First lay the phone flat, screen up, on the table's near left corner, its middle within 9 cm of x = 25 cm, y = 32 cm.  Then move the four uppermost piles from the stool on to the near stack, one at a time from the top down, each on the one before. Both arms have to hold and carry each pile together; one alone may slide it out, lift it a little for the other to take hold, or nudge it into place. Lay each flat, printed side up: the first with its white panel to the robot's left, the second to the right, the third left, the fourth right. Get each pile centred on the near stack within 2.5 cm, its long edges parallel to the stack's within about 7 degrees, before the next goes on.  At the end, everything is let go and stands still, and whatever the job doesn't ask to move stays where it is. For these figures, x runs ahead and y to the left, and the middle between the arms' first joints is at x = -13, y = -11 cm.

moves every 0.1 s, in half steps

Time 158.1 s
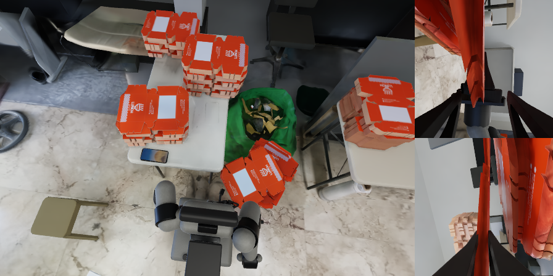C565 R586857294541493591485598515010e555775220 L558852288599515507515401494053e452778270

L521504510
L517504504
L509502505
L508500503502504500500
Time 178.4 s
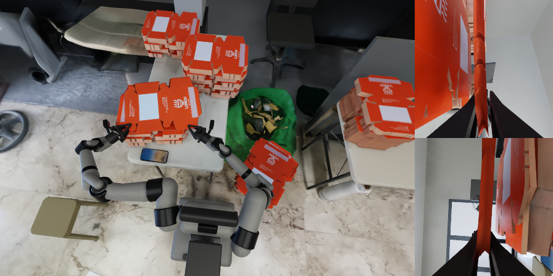C565 R477752383419494558497600506010e575757292 L400748382574499568503400495020e399710287

R495486489505496511491 L522516483498508502533
R493478493503498510491 L544520465496518504518
R496476496503500508491 L535530466492516505508
R498476500503500508491 L529536469490512505500
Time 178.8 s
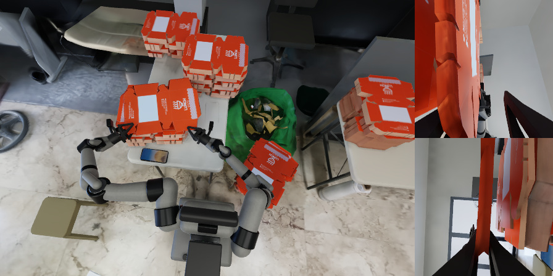C565 R476753381418492557496600507010e575757291 L407746379579497561503400492046e399706286

R500476502503500508491 L533536468490514505500
R500476502503502508491 L533530468490514505500
R498478502501502506491 L521530476492510505500
R500486502 L520532482492506505486
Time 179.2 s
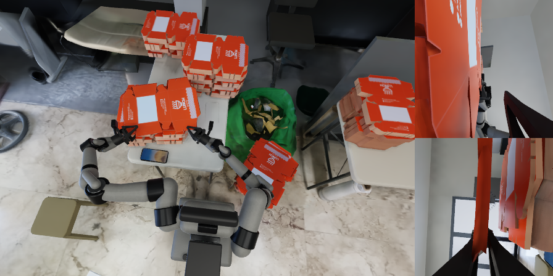C565 R475751381418491557494599508010e575757291 L412746376583498555502400492043e398704285

R500492502 L519536488492504505486
R500494502 L519532490490504505493
R500496502 L521528492492506503500
R498494500 L521528490492506503500
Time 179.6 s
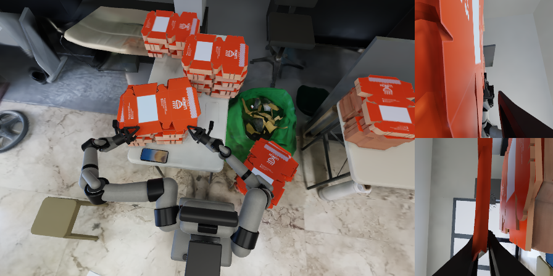C565 R476751381419490558494599508010e575757291 L414747376584499555504400493032e399703285

R498500500498498498491 L519528490492504503468e505500506
R496506498495498494491 L517526490492504501468
R496510498493498493491 L515516494496506500482
R498510498495500494491 L513512495498506500491
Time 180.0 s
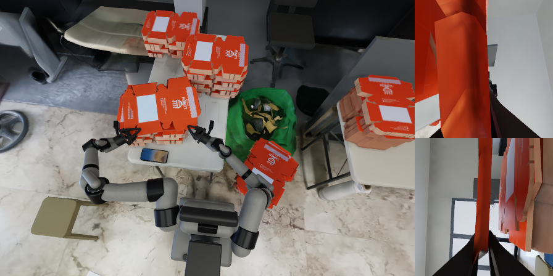C565 R476751382419492558495600507010e575757292 L414749375584501555505400494010e399702285

R496508498 L515514492496504498491
R496508498 L515514492496504498491
R496508496 L513514493496504498491
R496508496 L513518491496504500491
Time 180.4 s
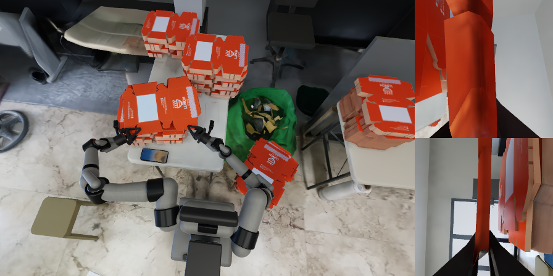C565 R476751382419492558495600506010e575757292 L414748376584500555504400494010e399702285

R496508496 L513518491494504501491
R496508496 L513518491494504501491
R496508496 L513518491494504501491
R487508495494498497491 L504518496492502501491
R479508496494496497491 L494516499492498501491
R459506494490492497491 L473512509488490501491
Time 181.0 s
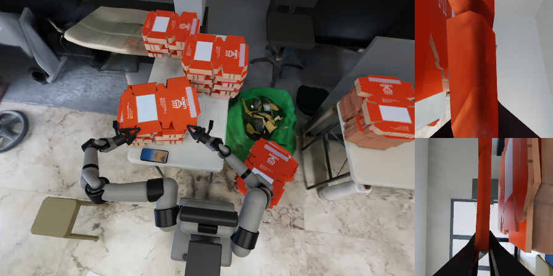C565 R475751382419493558495600505010e574757292 L414748376583501556504400496010e399703285

R445504490488490497491 L456506517486484502491
R436500485488488499491 L444504520486482504491
R434498481488484501491 L440498525490480503491
R432496481488484501491 L439498527490478503491
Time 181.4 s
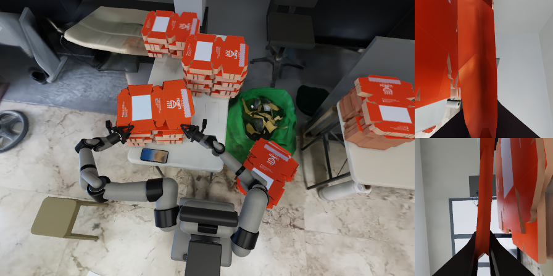C565 R465751383416498555495600496010e567756297 L403748380575507565504400506010e399706287

R434496481488484499491 L439498527490480505491
R445498480492486499491 L452498521492484505491
R460496480494488501491 L466502516494488503491e513498523
R474500481496490498531 L483508508496494502491e512492519
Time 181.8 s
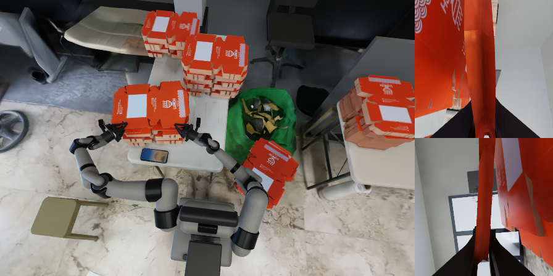C565 R457750383414500551494599491013e562755301 L395747383569511571504401512010e401708291

R484500482498492498531e503488508 L490506505
R512498479500496500524e526492495 L496504502
R542508477502498500505
R565518473506498499500 L496508500
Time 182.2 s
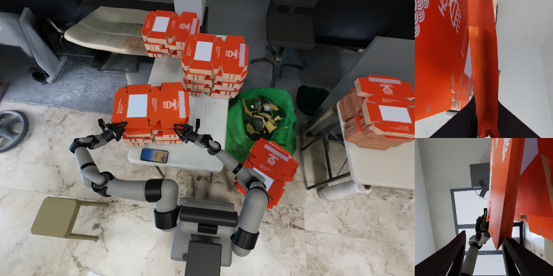C565 R458746378412497547493600494041e565754300 L395746384569510572504401511010e402707292

R573524470508498501500 L494510499
R561524485 L494510499e507488509
R525532491500500496500 L496506496e509486511
R497526490502496496500
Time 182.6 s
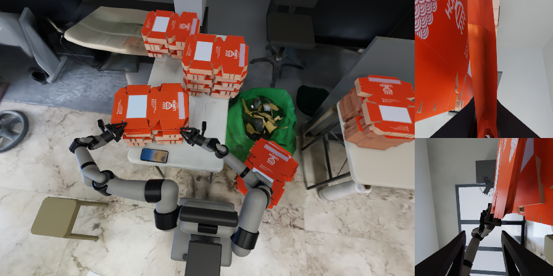C565 R466746373411490544489599500041e573755295 L394748383568512572505401512010e403706293

R476520483508490495500
R463516476510486495500
R472518481506490495500
R479514492506492495500
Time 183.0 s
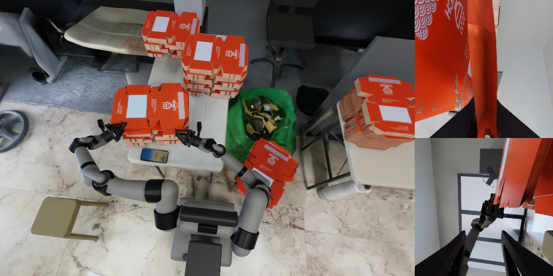C565 R460744369408486536488599507041e571754297 L394747384568512572506401512010e403706293

R477518494505492493500
R477518492505492493500
R481516494505492493500 Le507492509
R488520497503496494500 Le509492509
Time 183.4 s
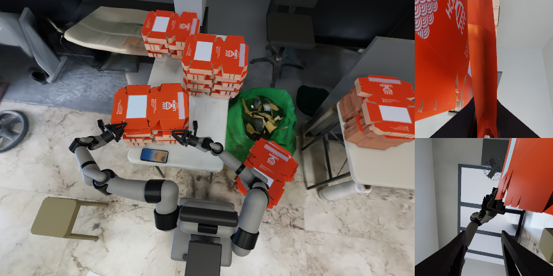C565 R456743367406485530488598513041e568753299 L394748383568512572505401512010e403705294

R490522501501498494500e488506501 L502496504
R490522501499496494500 L500498502
R492522505499496494500
R495522511499498492500
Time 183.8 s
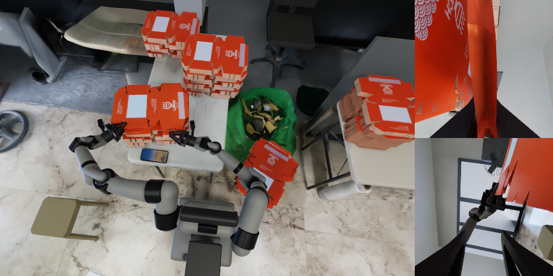C565 R452744366404485526488598514041e566753301 L394747384568512572506401511010e404705295

R495516511501500494500
R499516508
R505520508497502494500
R507524507497502494500
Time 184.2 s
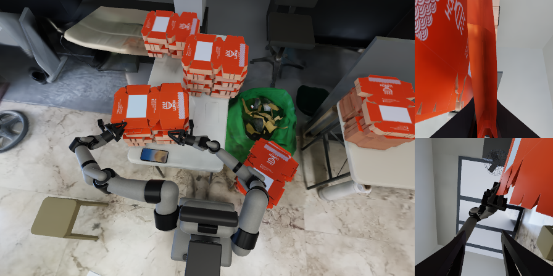C565 R451743366404484525488598516041e565753302 L394747384568512572506401511010e404705295

R507524507497502494500
R507524507495502494500
R507524507495502492500
R507518505497502494500
R504514504
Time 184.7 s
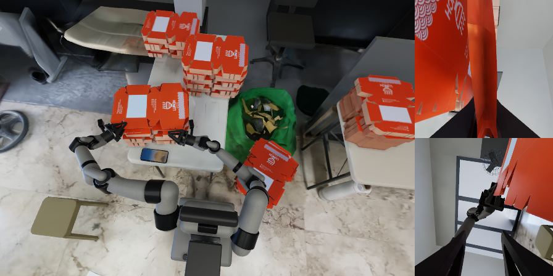C565 R451744367404486525490598515041e565753302 L394747384568512572506401511010e404705295

R504508504
R504508502
R502506502
hold
